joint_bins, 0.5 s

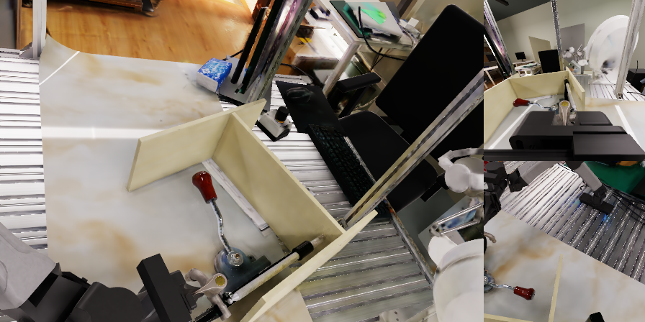R joints -40 135 100 27 -56 0, 553 -276 155, 95 29 -7, 28 -95 -12, 5. Camera 325 -509 765, 45 57 -68, 89 -30 34

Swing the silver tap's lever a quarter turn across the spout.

130 124 122 128 135 127 0
